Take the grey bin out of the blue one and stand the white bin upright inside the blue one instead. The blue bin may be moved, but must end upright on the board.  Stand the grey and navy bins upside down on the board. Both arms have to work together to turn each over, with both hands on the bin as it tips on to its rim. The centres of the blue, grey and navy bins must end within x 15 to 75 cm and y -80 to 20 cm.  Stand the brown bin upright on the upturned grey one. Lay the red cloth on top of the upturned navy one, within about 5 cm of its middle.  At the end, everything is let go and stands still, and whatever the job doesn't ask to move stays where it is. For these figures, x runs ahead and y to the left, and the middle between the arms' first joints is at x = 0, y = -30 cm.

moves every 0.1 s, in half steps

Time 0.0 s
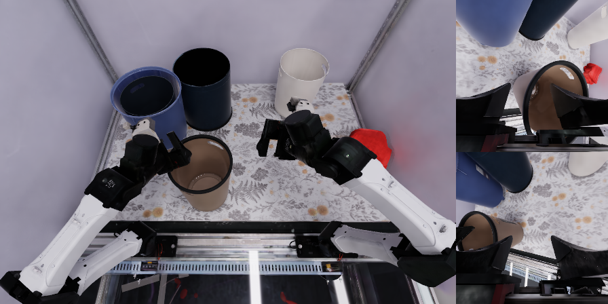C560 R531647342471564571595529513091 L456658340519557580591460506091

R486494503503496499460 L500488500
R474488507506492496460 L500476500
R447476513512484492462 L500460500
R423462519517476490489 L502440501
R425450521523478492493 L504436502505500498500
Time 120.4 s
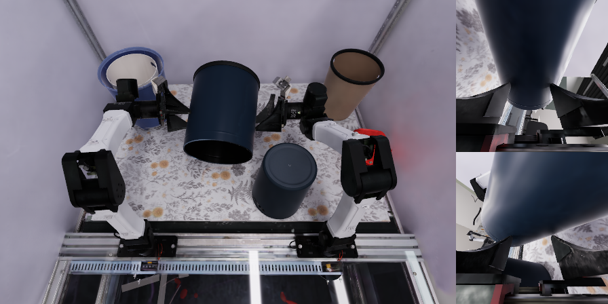C560 R519656369400502494497559581091 L467649370597515518518404479092

R428476460591486511500 L574498446559550492500
R430474461591484511500 L573504448559548492500
R430472459592480512500 L574508450559548492500
R431470457592478512500 L573514452560548490500
R430470454594476514500 L575516455563546489500
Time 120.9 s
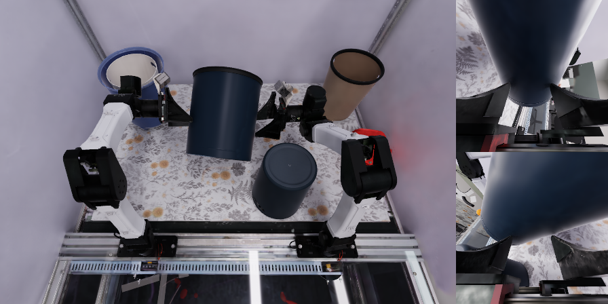C560 R520660370400503494496530595091 L468650369598517513521416449092

R432474451592474513500 L576522455562546486500
R430476448590470513500 L577524458562546486500
R432478451588470512500 L575526464562544484500
R432484451584470512500 L573528469563544482500
R432494449580468511500 L571530475564542481500
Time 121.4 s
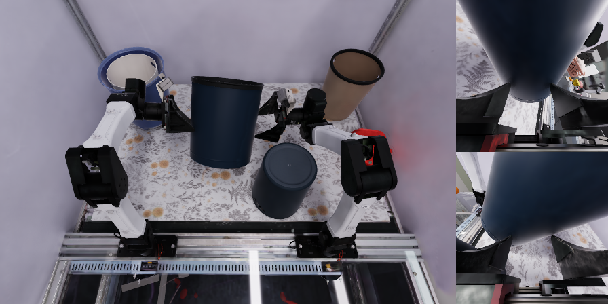C560 R520662372400503496496494600091 L469655368598520509520440423092

R430502448575468511500 L568532480565542479500
R430506450573468510500 L567534490567540478500
R430510448570466509500 L566530501568540476500
R429512447568466508500 L566528501571540475500
R429514445566466507500 L566522501574540472500
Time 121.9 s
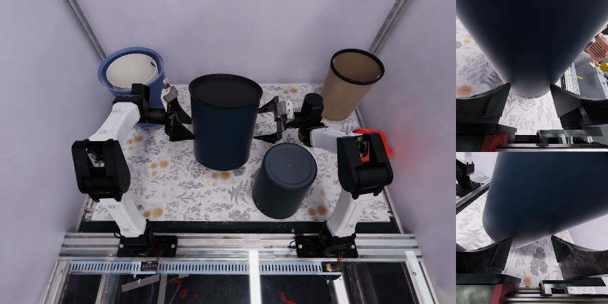C560 R520668375400504498497459591091 L469665371597524507514470406092

R428516443558466506500 L566520497570538470500
R429524441550464505500 L568518493564536470500
R428524438541464506500 L570510487552534467500
R429524437536466506500 L571502484544534466500
R430522437527466507500 L574494478531532467500
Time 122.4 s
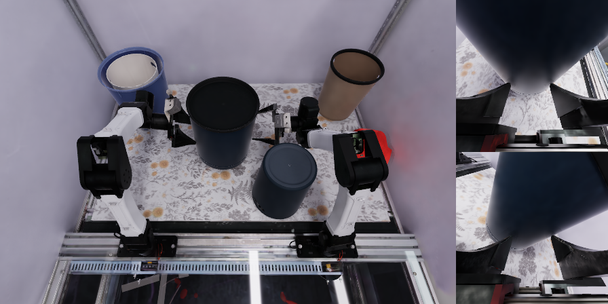C560 R519674377400505497495440579091 L468675374596526507509495401092

R432520434524468505500 L574490472520532467500
R437520438514470503500 L570490470514528467500
R441518437506472500500 L568490470509528467500
R443518438502474501500 L564492470508526469500
R443520438498474499500 L564488470508526471500
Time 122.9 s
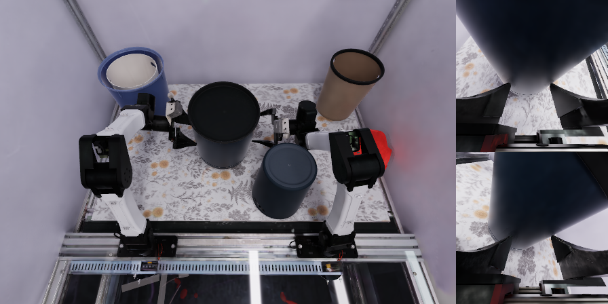C560 R519678377400505498495435576091 L468677375596527508508499400092

R448520442496476498500 L560492470508524471500
R451522446496478498500 L556496473507524473500
R454520449496480498500 L552498474506522474500
R456516454496482498500 L548494478506520474500
R459516457496484498500 L545496479505518476500
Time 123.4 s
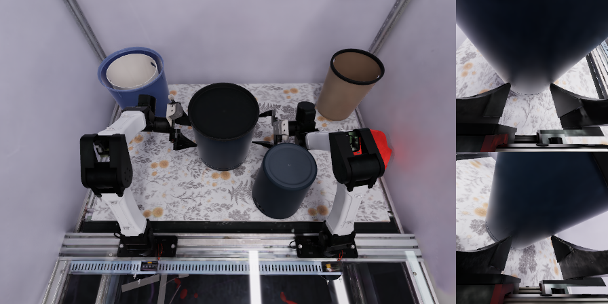C560 R520681377400507498494435576091 L468679374596526507508499400092

R459514457496484498500 L543496479505518476500
R459512457496484500500 L543494479505518476500
R459510457494484500500 L545490479505520476500
R459510457494484500500 L545490479505520476500
R459510457494484500500 L545490479505520476500
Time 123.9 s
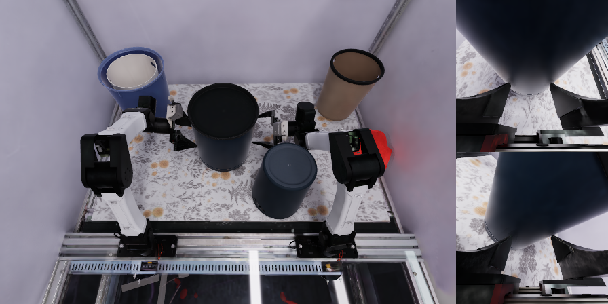C560 R520681377400507499494435576091 L468680374596526508508500400092

R459510457494484500500 L543488479505518476500
R459508457496484500500 L545486479505518476500
R459508457496482500500 L546484478505518476500
R459508457496482500500 L546484478505518476500
R459508457494482500500 L544484477505520476500
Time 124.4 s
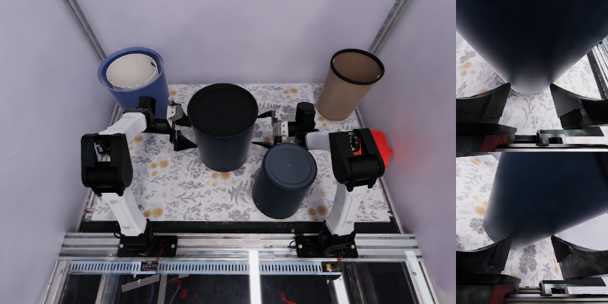C560 R520681377400507499494434575091 L468681375596526508508499400092

R459506457493482501500 L544482477505520476500
R459506457493482501500 L546480478505520476500
R459506457493484501500 L546480478505518476500
R458506459494484500500 L546480478503518477500
R458506459496484500500 L546480478503518477500
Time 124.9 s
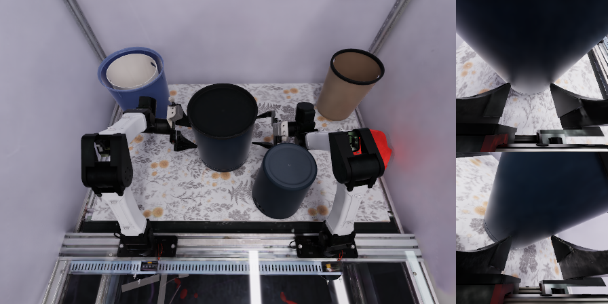C560 R520682377400507498494435576091 L468681375596526508508500400092

R459506457496484500500 L546480478503518476500
R459506457494484500500 L546480478503518476500
R470502468494488500500 L535482482503514482500
R479496478492494499500 L522484487502510486500
R487494488492498499500 L514486493501508492500
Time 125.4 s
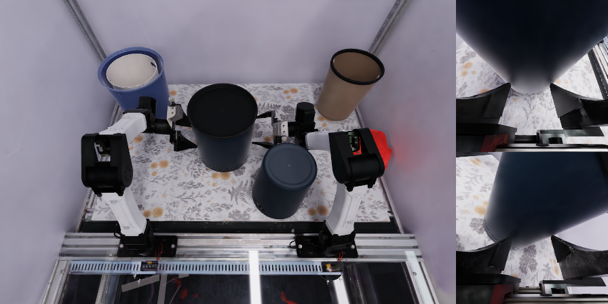C560 R520682377400507498494435575091 L468681375596526508508500400092

R497490497490504498500 L503488497500504496500
R508490497492504499500 L493488495500504496500
R520490498492502499500 L483492495503504493500
R525490497494502500500 L480498496503504493500
R525488493 L481506494499504491500
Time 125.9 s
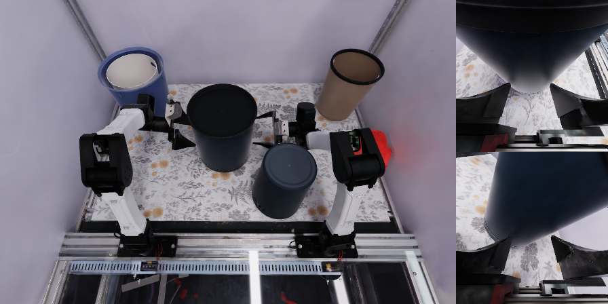C560 R521683378400508500495437577091 L467678374596527506506502400092

R543480500492506499500 L461508484497498492500
R558474506486510498500 L442506472496492494500
R574466509478520495500 L432494455496482494500
R582458505474526496500 L430482444498476495500
R559462494477520497500 L453480444500482496500
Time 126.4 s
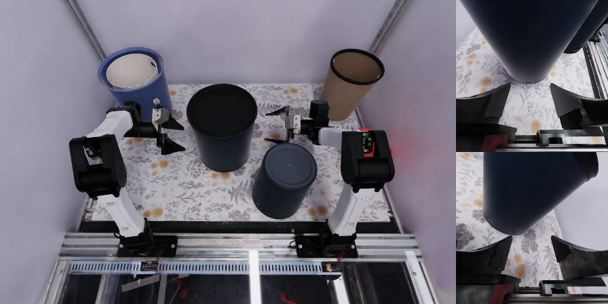C560 R535681383401511512504444583091 L456677369595527514515500401092

R555470492474526496500 L463468448503480497500
R557480488465530495500 L464474451502478496500
R568484487459538494500 L461486441493472495500
R577484486457544495500 L456480448495468496500
R578486484456548497500 L460478454499466497500
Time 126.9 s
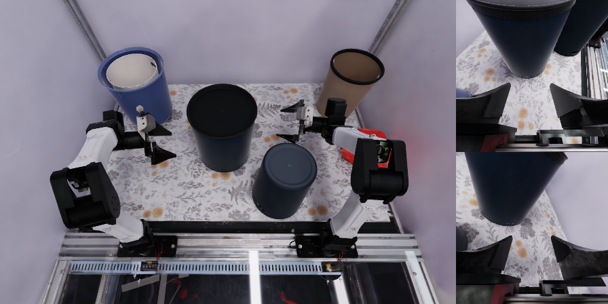C560 R547676384406517529519454587091 L450670358592527529529502404092

R572492482453548498500 L464482455496466498500
R570494481455548499500 L466488460496466498500
R568496480454550501500 L468494468494468500500
R567498478456550502500 L471504475494470500500
R567500478457552504500 L475510481492474499500
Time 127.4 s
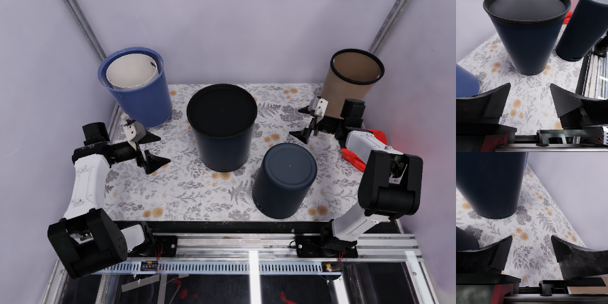C560 R560674384418526550543471586091 L445663349585526546546504411092

R569500478459552505500 L479516489492478499500
R568500476461554506500 L480516496494482500500
R566500475461554506500 L483520504494488500500
R566500475463554506500 L484524507496492500500
R566502475465554507500 L485526509496494500500
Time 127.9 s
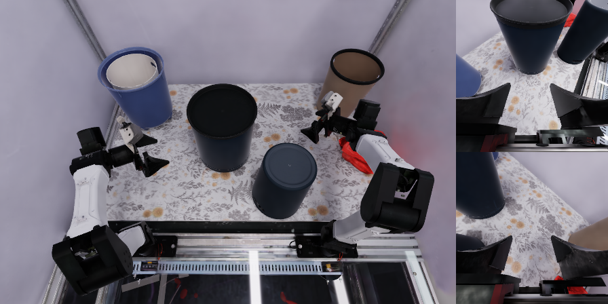C560 R572673384434536566565484574091 L444661346582525551552502415092

R568502476465556507500 L485526509496494500500
R568500476467556508500 L487526510496494500500
R568494476469556507500 L488526508496494500500
R567488478472558506500 L488524508
R568482480474558505500 L491516507
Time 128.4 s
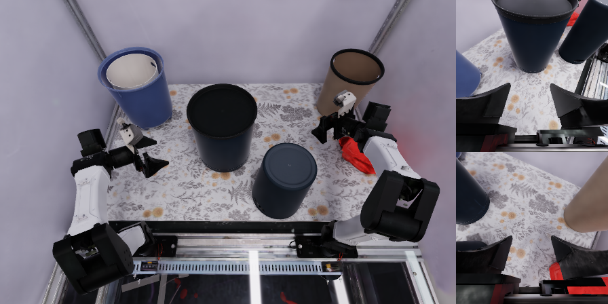C560 R586675381457550575587499550091 L443664347581526552554501416092

R570476481477558504500 L496508505
R571476479479558504500
R574478478479560504500
R571480475479560504500
R571480475481560505500 L503498499
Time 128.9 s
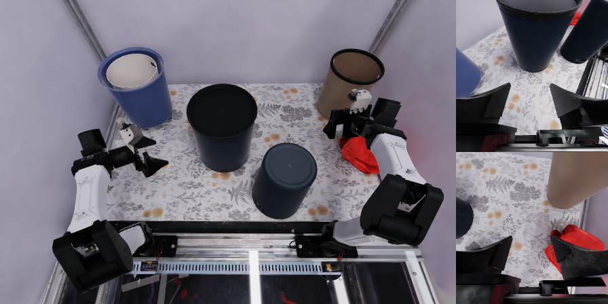C560 R599674379481561577598505520091 L442665348581527553555500416092

R571480475481560505500 L503498499
R571482473481562503500
R571484473481562503500 L503498499
R570490472481562505500
R570496470479562504500
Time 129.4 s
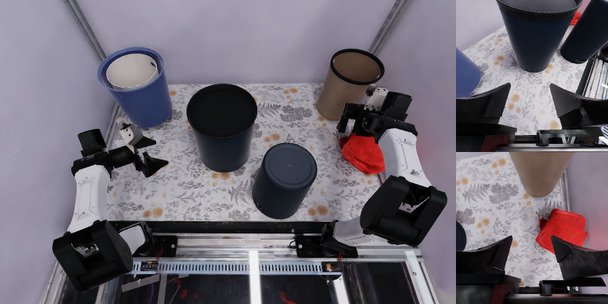C560 R611671376505569572599506487091 L442665348581527553555500416092

R572502471478562506500
R568506470479560504500
R552506474483548504500
R545504475486544503500
R538502476488540502500
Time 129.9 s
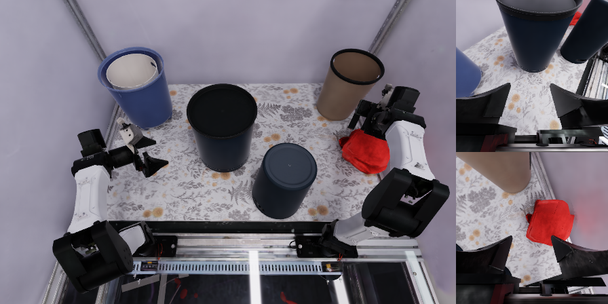C560 R621672373521577561593504462091 L442665348580527553555501416092

R539500479488538502500
R531500482491532501500
R528500483494528500500
R526500485494526500500
R525498486494526500500
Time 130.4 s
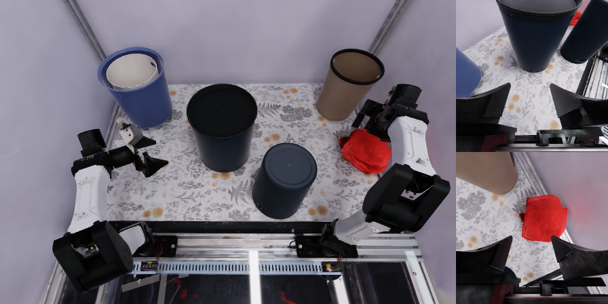C560 R625672371529580553586502450091 L442665348580527553555501416092

R526496489496524500500
R524496488496524498500
R521498485496522498500
R516496487496518498500
R514496493498514499500
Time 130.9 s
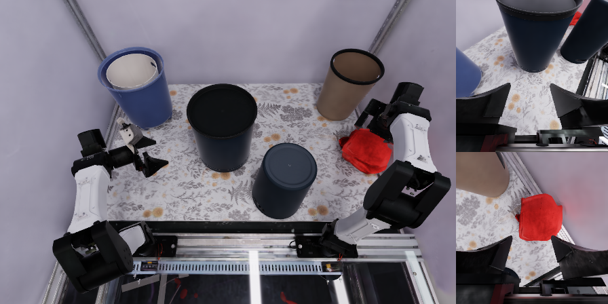C560 R629672370533582547581500442091 L442665348580527553555501416092

R511496494501512498500
R509496495501510498500
R507496494501510498500
R507496494501510498500
R507496494501508498500
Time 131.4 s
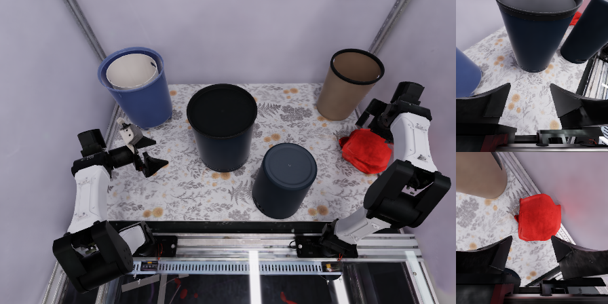C560 R629672370535582546580500439091 L442665348580527553555501416092

R504496495
R502498496
hold
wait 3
R502508501
R505518504
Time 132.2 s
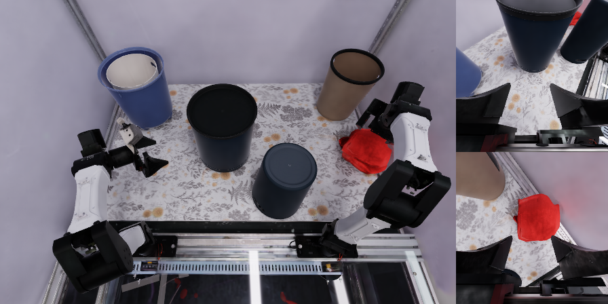C560 R630672369536582545578500438091 L442665348580527553555501416092

R510542506
R517564511
R519584516
R517594522
R508594518502496501500
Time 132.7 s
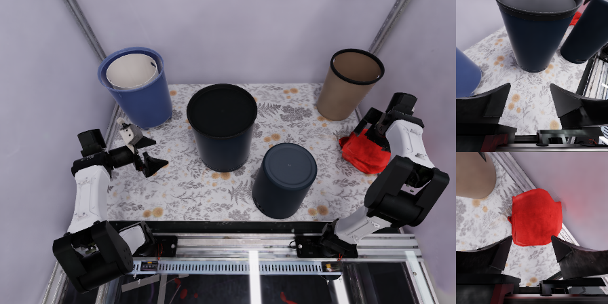C560 R632684368536583543577499436091 L442665348580527553555501416092

R500586511497494501500
R498558510499494502500
R497546507498494504500
R497542503497494503500
R494544500494494504500
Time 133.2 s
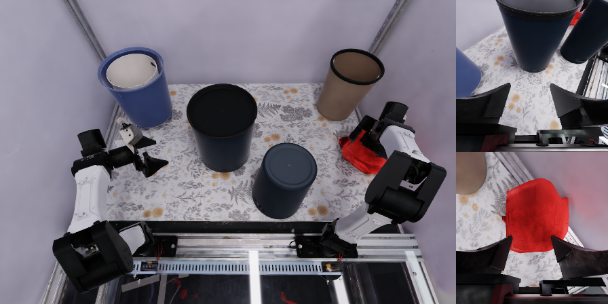C560 R632692368536584541577499436091 L442665348580527553555501416092

R489548495493494506500
R491544496493494506500
R491542496493494506500
R488542493491494507500
R488542493491494507500
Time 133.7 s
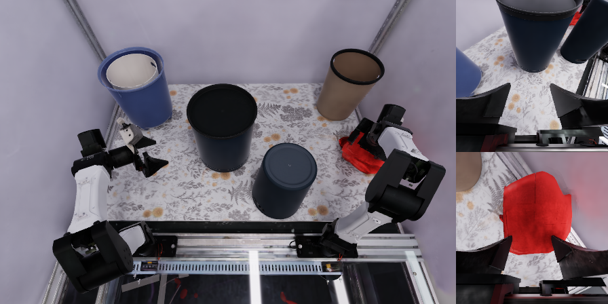C560 R631696367535585540577498436091 L442665348580527553555501416092

R487544490491494507500
R486548488488494508500
R486550486488494508500
R486548486488494508500
R486548486488494508500
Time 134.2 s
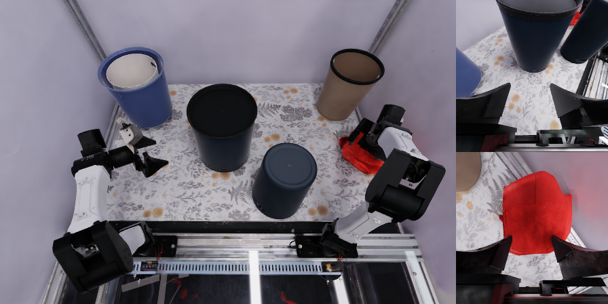C560 R631696367535585540577498436091 L442665348580527553555501416092

R484548485488494508460
R484548485488494508460
R484548487487494510460
R479556478484494513460
R479556476484494513460
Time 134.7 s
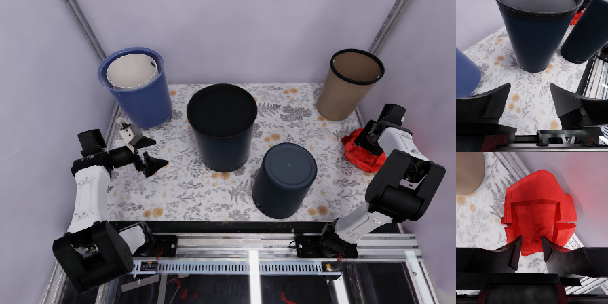C560 R632695368536583542577499436045 L442665348580527553555501416092

R481556477482494512460
R479556476482494512460
R479554476483494510460
R481554477483494510490
R481552477483494510490
R482552475483494510490
R481552477483494510490
R482552475483494510490
R481552477483494510490
R482552475483494510490
R481552477483494510490
R485538479485496509490
R487526484488496508490
R490506487491496507490
R493488491494498504490
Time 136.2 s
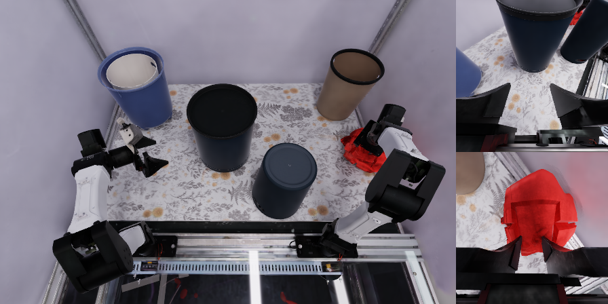C560 R632695368536583542577499436044 L442665348580527553555501416092

R496468494497498503490
R496450498499498502490
R499414502
R501380507505498498490
R504354510509498495490
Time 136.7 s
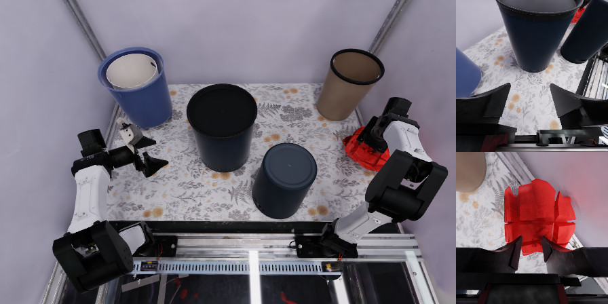C560 R631690367534586538577498436044 L442665348580527553555501416092

R505346509509500495490
R496344500508498497490
R487344495508496497490
R460346499514488497490
R434354499518482499490
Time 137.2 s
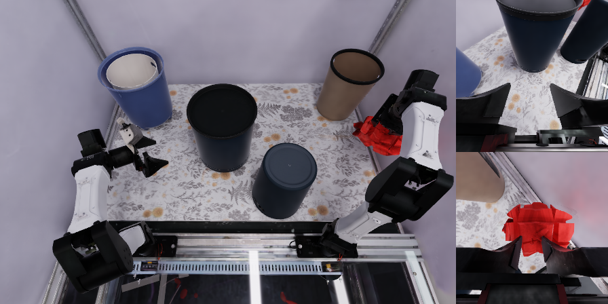C560 R633664369536583542577499436044 L442665348580527553555501416092

R402362503522472500490
R378358509530466501490
R405382505529474499490
R403380506533474498490
R400382507537472500490
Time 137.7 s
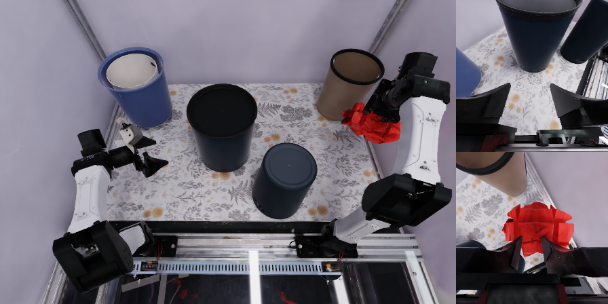C560 R615646370528580554586504450044 L442665348580527553555501416092

R377374515540466501490
R402390514539472501490
R399382511540472501490
R395382509542470502490
R376372514547464502490
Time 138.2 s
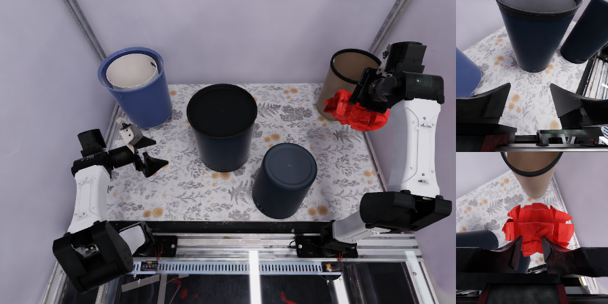C560 R597634373516573567594510467044 L442665348580527553555501416092

R399388511542470502490
R397382508546472504490
R397376510550472505490
R389372513552470504490
R412384514548476504490
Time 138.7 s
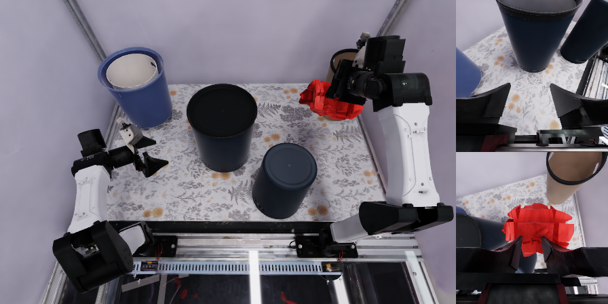C560 R575625373500564576598514489044 L442665348580527553555501416092

R428384512547480506490
R435386510547482506490
R442390509545484507490
R427386509547480506490
R423382508548480509490
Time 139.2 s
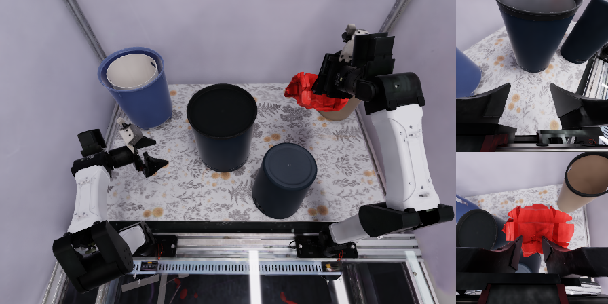C560 R564619374490557581599515501044 L442665348580527553555501416092

R413376508551476508490
R428384507548480509490
R430382508548482509490
R430384508547482511490
R415380507548476509490
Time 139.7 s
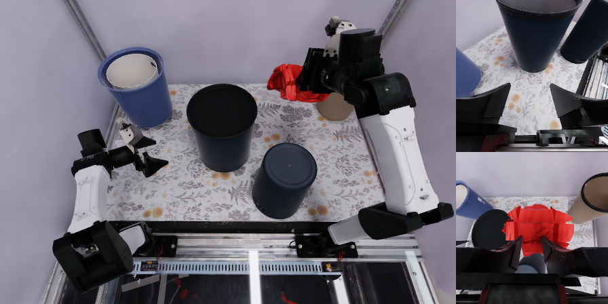C560 R550612374478547585597516516044 L442665348580527553555501416092

R427388509546480510490
R426392513544480509490
R420400515544478509490
R408400514545474507490
R422406511542478508490
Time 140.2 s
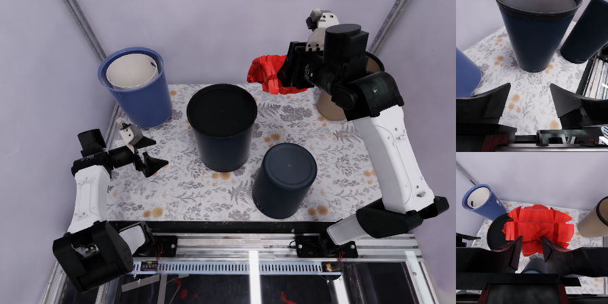C560 R536606374466538586594515531044 L442665348580527553555501416092

R421400509542478508490
R418396506544478509490
R403392504546474510490
R421400503543478511490
R421408503541478510490
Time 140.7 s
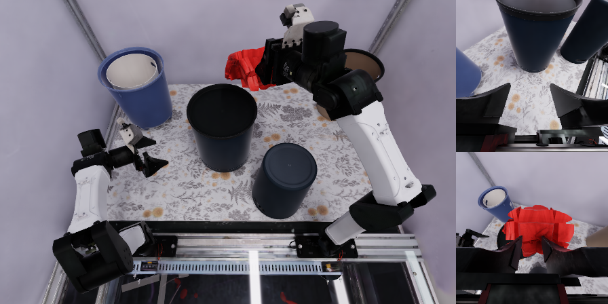C560 R522602374455531584589512543044 L442665348580527553555501416092

R418410501541476510490
R400408496541470510490
R413412495539474511490
R416426494533474509490
R418440490530472506490
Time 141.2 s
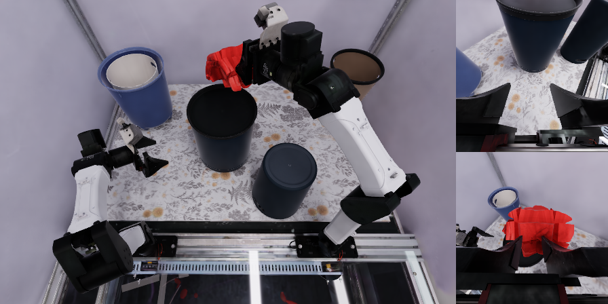C560 R508601375445526580583506555044 L442665348580527553555501416092

R408448488529470503490
R423446488528474505490
R444472490517478500490
R464490492508484497490
R477498493504488495490
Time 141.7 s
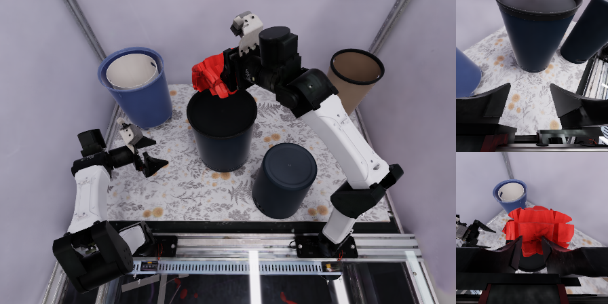C560 R497607375439531573577502563044 L442665348580527553555501416092

R482520491495490491490
R487536488490492487490
R487516488497492492490
R487516488496492494490
R487510490498492495490
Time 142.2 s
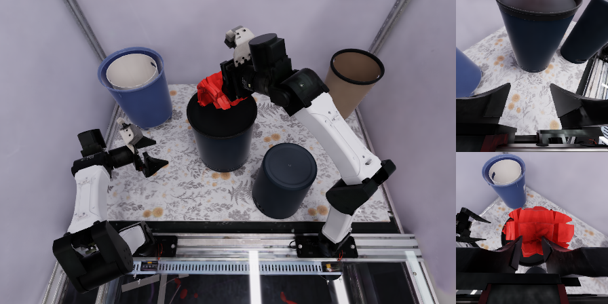C560 R498618375443545569577501564044 L442665348580527553555501416092

R484502491501492498490
R483508495501492498490
R480506496501492498490
R480504496503492499490
R480502496503492499490
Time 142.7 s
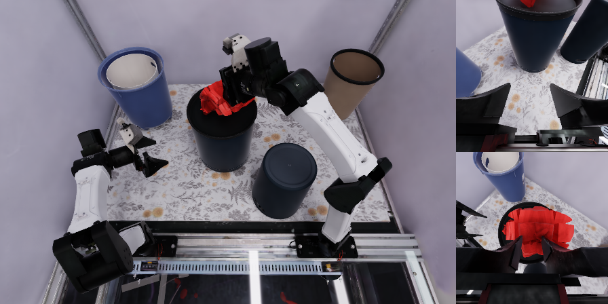C560 R498624374445552566577501563044 L442665348580527553555501416092

R480498496504492502490
R479502494502490501490
R479506494501490498490
R481510494499490497490
R481512494499492497490
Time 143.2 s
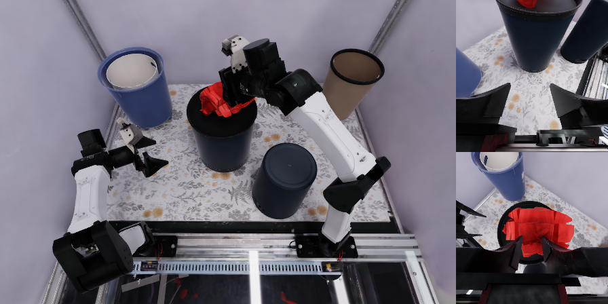C560 R498625374446553565577501563044 L442665348580527553555501416092

R481510494499492497490
R483506493501492498490
R481506492501492498490
R481506492501492498490
R481506492501492498490
R481506492501490498490
R483506493501492498490
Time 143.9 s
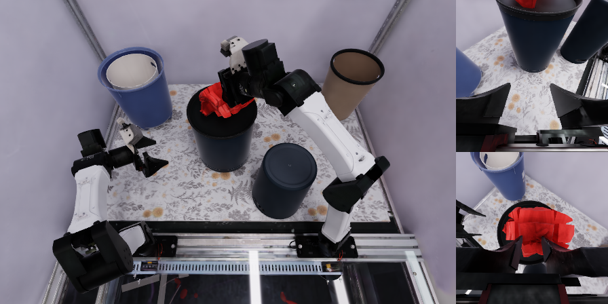C560 R498626374446553565577500564044 L442665348580527553555501416092

R487504495500494500490
R489504495
R493504497
R494504498
R496504500
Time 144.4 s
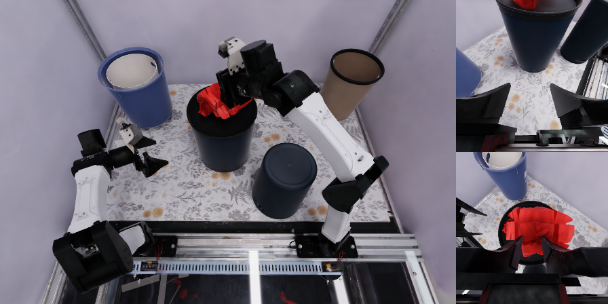C560 R496626374444553564575500566044 L442665348580527553555501416092

R498502499
R498502499
hold
hold
hold
R500502500498500499522
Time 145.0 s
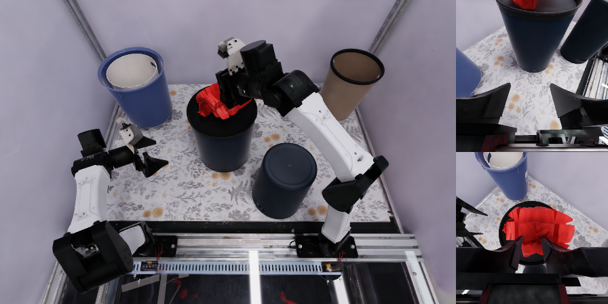C560 R496626374444553563575500566044 L442665348580527553555501416092

R500502500498500499523
R500502500498500499522
R504496502
R507490499
R507488499
